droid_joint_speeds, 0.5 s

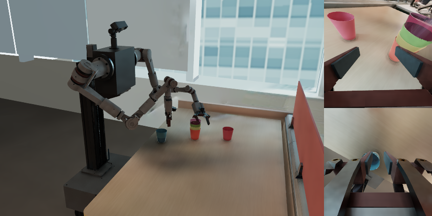R joints 142 -103 -122 -82 31 125 20, 434 11 153, -2 14 -99, 50 -86 -13, 27. L joints -92 -65 108 -107 -60 52 29, 626 246 82, 48 -70 -53, -74 -64 19, 77. Torso joints 543. Base. Head 0 56. Camera 1034 -1660 911, -34 88 -34, 93 36 0

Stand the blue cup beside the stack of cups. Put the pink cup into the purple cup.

[-0.08, 0.10, -0.06, -0.16, 0.14, 0.10, 0.10, 0.65, -0.62, -0.30, 0.27, 0.19, 0.95, 0.77, -1.39, 0.00, 0.000, 0.000, 0.000, 0.000, 0.00, 0.00]
